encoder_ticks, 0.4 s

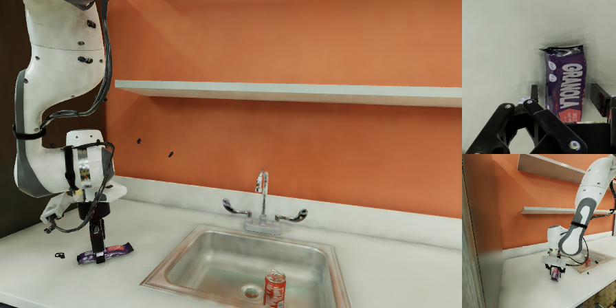R joints -2 19 18 -142 -32 160 90, 447 155 120, 6 -6 -100, 72 70 0, 61. Camera -78 -356 519, 95 27 -15, 28 -96 5
2028,2261,2253,430,1683,3867,3067,61

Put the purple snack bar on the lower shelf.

2030,2256,2253,429,1689,3862,3068,4
